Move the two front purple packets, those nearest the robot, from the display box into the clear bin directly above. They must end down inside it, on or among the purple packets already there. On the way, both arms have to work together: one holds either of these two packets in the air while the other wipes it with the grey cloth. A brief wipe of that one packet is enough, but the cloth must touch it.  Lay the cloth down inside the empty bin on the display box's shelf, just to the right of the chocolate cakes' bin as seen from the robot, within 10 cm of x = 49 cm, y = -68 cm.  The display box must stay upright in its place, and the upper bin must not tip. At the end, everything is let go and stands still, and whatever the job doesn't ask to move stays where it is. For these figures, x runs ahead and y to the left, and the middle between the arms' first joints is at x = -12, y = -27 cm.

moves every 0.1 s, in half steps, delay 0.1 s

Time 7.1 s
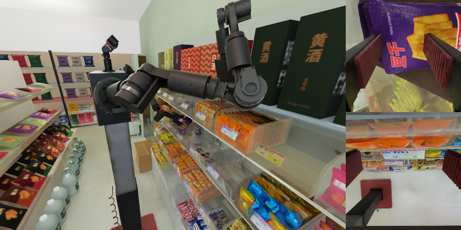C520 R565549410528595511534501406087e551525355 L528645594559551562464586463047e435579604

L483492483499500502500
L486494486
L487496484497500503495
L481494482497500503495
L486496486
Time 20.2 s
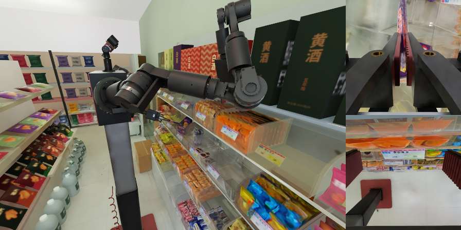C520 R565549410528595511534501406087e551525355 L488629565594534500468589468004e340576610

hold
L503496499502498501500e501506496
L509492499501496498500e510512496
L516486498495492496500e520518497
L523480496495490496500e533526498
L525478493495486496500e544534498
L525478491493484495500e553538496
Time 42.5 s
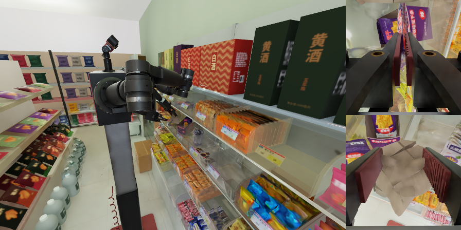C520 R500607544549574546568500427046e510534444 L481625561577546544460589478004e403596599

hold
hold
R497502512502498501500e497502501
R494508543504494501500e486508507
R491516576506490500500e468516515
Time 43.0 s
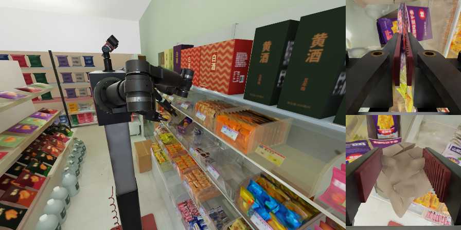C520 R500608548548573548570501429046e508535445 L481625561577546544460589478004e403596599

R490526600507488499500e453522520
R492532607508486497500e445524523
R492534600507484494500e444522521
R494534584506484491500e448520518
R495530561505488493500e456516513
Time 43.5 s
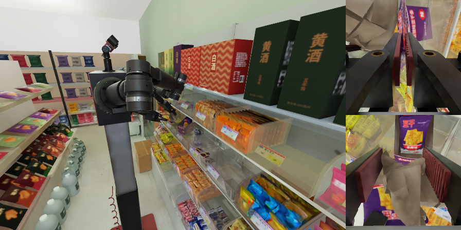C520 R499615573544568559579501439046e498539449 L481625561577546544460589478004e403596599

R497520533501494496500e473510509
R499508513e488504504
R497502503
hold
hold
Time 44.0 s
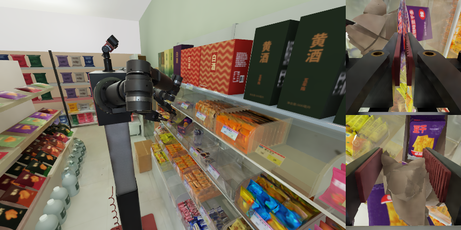C520 R498617577544567560581500441046e494541450 L481625561577546544460589478004e403596599

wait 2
R504504484500502500500e513504494
R511514457500508500500e529512486
R514518450500510500500e530514484
R512510470e519508490
R506504491
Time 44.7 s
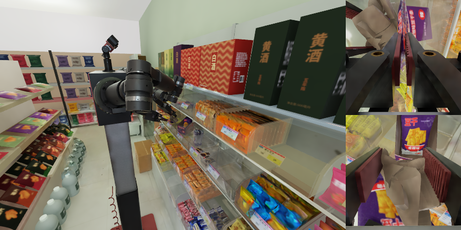C520 R500619570546567559578501438046e496543449 L481626561577546544460589478004e403596599

hold
hold
hold
hold
hold
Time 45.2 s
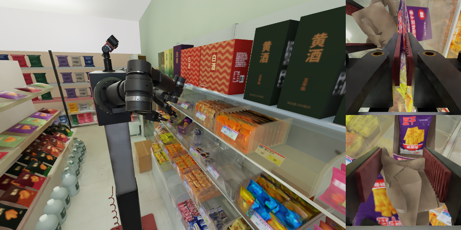C520 R500619570546567558578501438046e497543448 L481626561577546544460589478004e403596599

hold
hold
hold
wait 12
R501500492e503500499
R506504468497506501500e514504493
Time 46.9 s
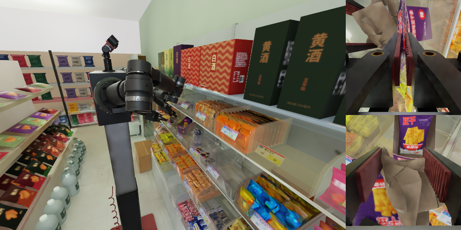C520 R500619570546567559578501438046e499543447 L481626561577546544460589478004e403597599

R515510435496514500500e525508486
R523512404496522500500e534510479
R529514374494524500500e545512473
R535514348492526499500e553514465 L501498503
R539510333493530497500e552516461
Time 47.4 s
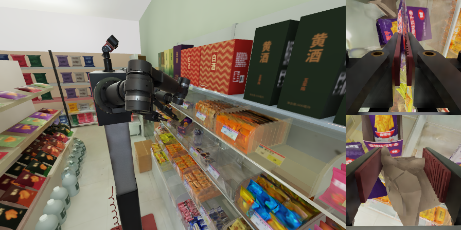C520 R507622538558569543562498421046e508546441 L481625561577545544461589478004e403597598

R543498328494530493500e551514460
R541492329495526491500e549514459
R541486340497524490500e544512460
R536484362499520491500e538510464
R528484393499514493500e529506471
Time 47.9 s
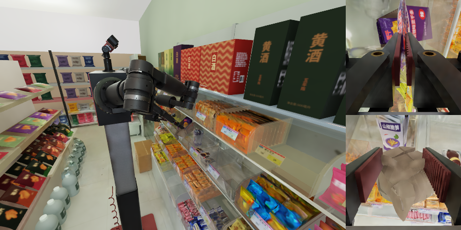C520 R517619499570565527542493409046e518549433 L481625561577546544460589478004e403597598

R517488436500508496500e518502481
R508496475e507500492
R502500494
hold
hold
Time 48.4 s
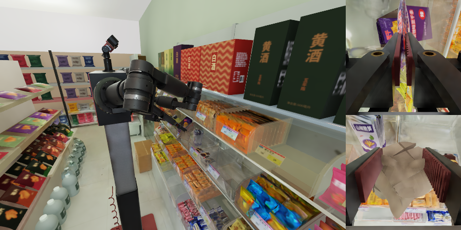C520 R518618493572564526540492408046e521549430 L481626561577546544460589478004e403597598

hold
hold
hold
R515498484501506498500e505502493
R551496438503522493500e516514476
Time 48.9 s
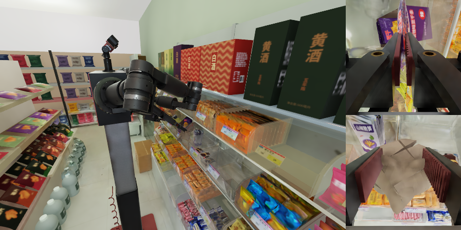C520 R519618492573564525538493408046e522550428 L481626561577546544460589478004e403597599

R591490379509540484500e530528452
R615482326513552477500e539536429
R616472292516558472500e542540416
R599462281515558467500e538538412
R574456295515552469500e529532417
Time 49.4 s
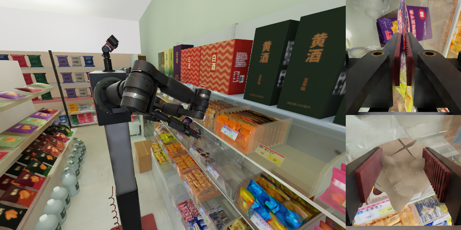C520 R545612448589545494492504400046e529557414 L481626561577546544460589478004e403597599

R547460334510540474500e522524429
R525472394507526483500e512516455
R508490458503510493500e505506483
R502498490
hold
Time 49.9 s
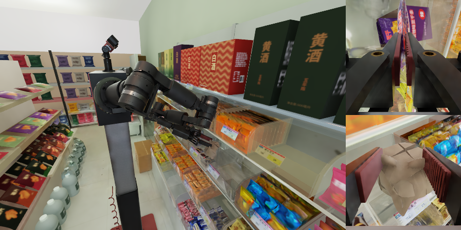C520 R551606425591534478473512404046e533561403 L481626561577546544460589478004e403597599

hold
hold
hold
hold
R504508501e501500496
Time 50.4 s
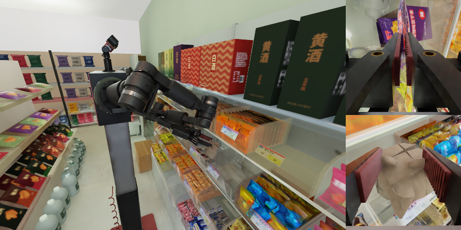C520 R551606425591534478473512404046e534561401 L481626561577546544460589478004e403597599

R520524504499498504500e507500481
R540544507497494507500e516500461
R560562507496492509500e521498442
R575572502496492509500e524496430
R587574498496490509500e525492422
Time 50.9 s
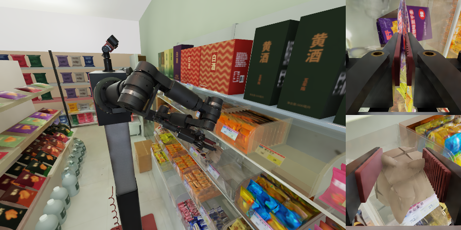C520 R562618427590540484479508403046e537560392 L481626561577546544460589478004e403597599

R592572492494486509500e523486416
R592566485495486507500e520484418
R585556480494486504500e515484424
R575544479492488503500e511484435
R558532480495490502500e507486451
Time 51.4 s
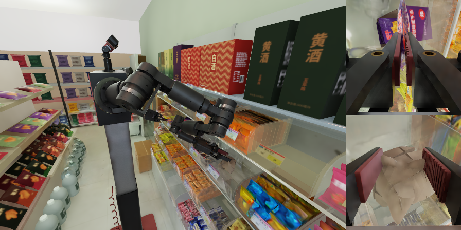C520 R584634426589545493492502400046e542557375 L481626561577546544460589478004e403597599

R536518486e504490469
R516506493e501496487
R503502497
hold
hold
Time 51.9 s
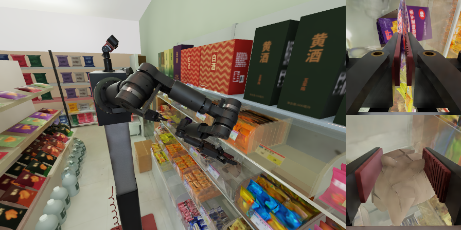C520 R588636424589545495494501400046e542555369 L481626561577546544460589478004e403597599

hold
hold
hold
R507510503499498504500e501498498
R524536505497496507500e503496493
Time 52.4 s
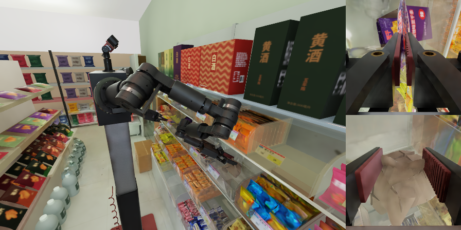C520 R589638425589546496495501400046e542555368 L481626561577546544460589478004e403597599

R545564505497496512500e503494488
R559580502500496517500e503492482
R565578498501496518500e504488480
R557564493501498513500e503490482
R538540491501498509500e501494487
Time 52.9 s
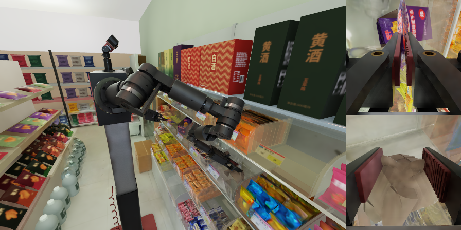C520 R603656425582557499499500400046e543553365 L481626561577546544460589478004e403597599

R517516496e500496494
R505502498
hold
hold
hold
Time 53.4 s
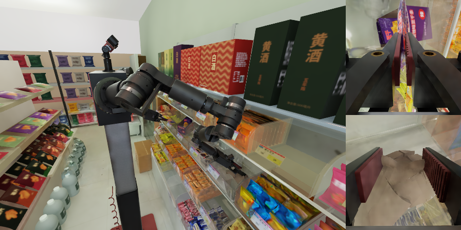C520 R604657425581558500499500400046e543553364 L481626561577546544460589478004e403597599

hold
R498498499500500500534
R496494499500500500534
R494490498500500500526
R493488497500500500508
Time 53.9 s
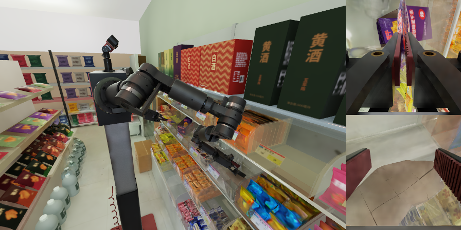C520 R604656424581558500499500400079e543553364 L481626561577546544460589478004e403597599

R471472497501502496500
R449454497500504494500
R433442501499504493500
R424436502501502492500
R423432499500504494500
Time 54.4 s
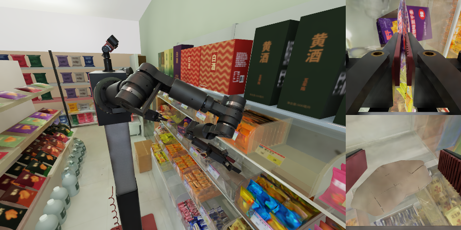C520 R589642423585553496495500400079e543552367 L481626561577546544460589478004e403597599

R422430495500506496500
R424430495500508496500
R425430494500510496500e503498553
R425428494501510496500e501496561
R427426494500510496500
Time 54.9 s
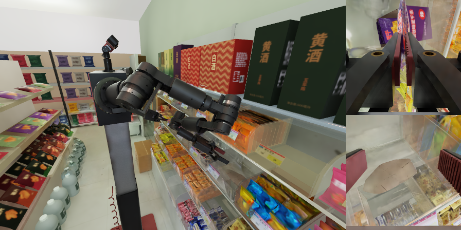C520 R570624420586549488486500401079e543553374 L481626561577546544460589478004e403597599

R456458497
R483490504
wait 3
L502500501e503500497
L504502500499498502500e509500495
L507504499e515498495
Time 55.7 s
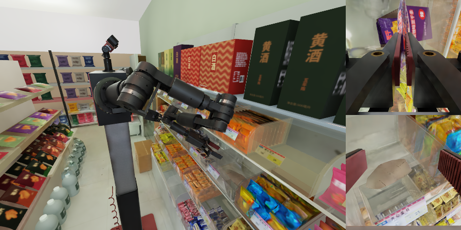C520 R566621420586549487485500401079e543554380 L482626561577546544460589477004e405596598

L512506498499498504500e523496496
L516508498498498506500e529494497
L519508497498498506500e536492497
L520508497498498506500e543488496
L523508496497496507500e549486496
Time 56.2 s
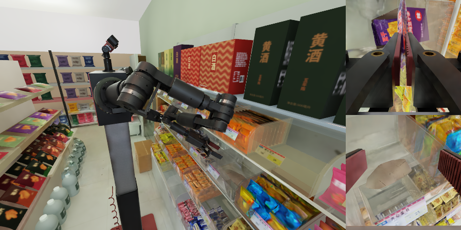C520 R566621420586549487485500401079e543554380 L486628560573551545455586475004e414594597

L526506495496496509500e555484492
L527504496496496509500e559478493
L527500496497494507500e561476492
L526496495496494509500e565472489
L526494495498494510500e566466490
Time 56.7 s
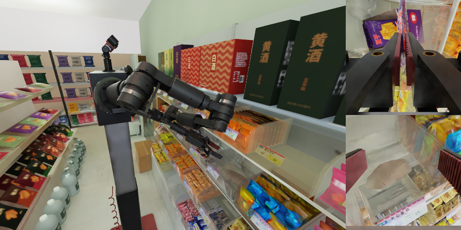C520 R566621420586549487485500401079e543554380 L491630559566559547449581469004e428588595

L525488497498494510500e569460489
L523484496500494511500e570456487
L519478495500494511500e569452484
L517470496500492511500e568446482
L514464497502492512500e568442482
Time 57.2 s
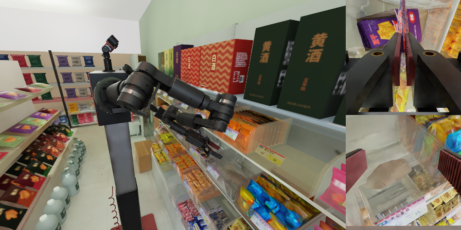C520 R566621420586549487485500401079e543554380 L495626559557565550444575465004e444578592

L511458500502494512500e566436481
L506452500503494510500e561432481
L502446501504492510500e559428476
L499440502506492511500e555424475
L495434502507492509500e551422475
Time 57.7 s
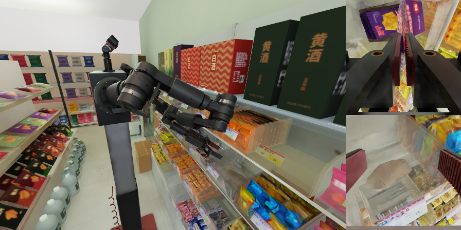C520 R566621420586549487485500401079e543554380 L495615559545569556439570463004e459561587

L490430503507492509500e545420475
L486426503507494509500e539418477
L481424505508494507500e535416477
L477422508510494508500e529416475
L475418507512494509500e525416476
